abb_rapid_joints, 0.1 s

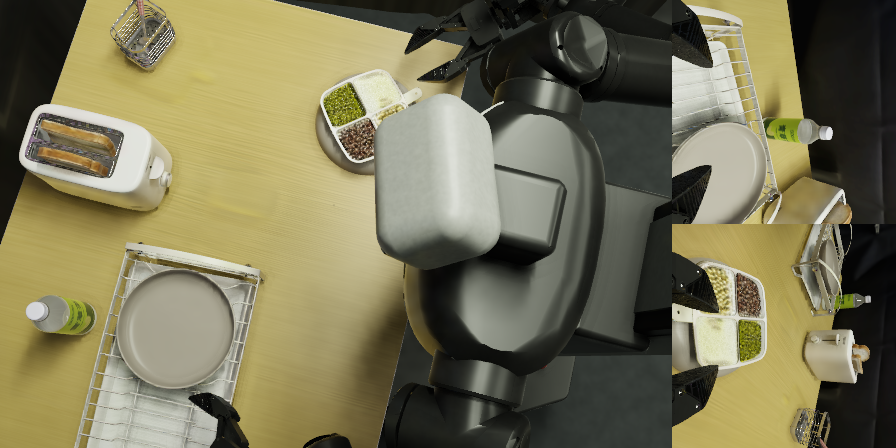R joints 60 -17 -35 -101 -26 -27 63, 151 -375 120, 72 56 -40, 61 -79 0, 53. L joints 19 9 29 -153 -14 74 -55, 377 340 232, 78 -21 -58, -25 -97 1, 92. Camera 157 181 1353, 5 -18 -98, -97 -25 0
T_ROB_R: MoveAbsJ [60.1,-17.0,-35.3,-100.6,-25.8,-26.8,63.3], vmax, fine, tool0;
T_ROB_R: g_MoveTo 53.3;
T_ROB_L: MoveAbsJ [19.4,9.4,29.0,-153.4,-13.7,73.8,-55.0], vmax, fine, tool0;
T_ROB_L: g_MoveTo 92.4;

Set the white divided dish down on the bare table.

T_ROB_R: MoveAbsJ [61.0,-18.7,-33.0,-97.7,-27.1,-30.9,62.5], vmax, fine, tool0;
T_ROB_R: g_MoveTo 47.7;
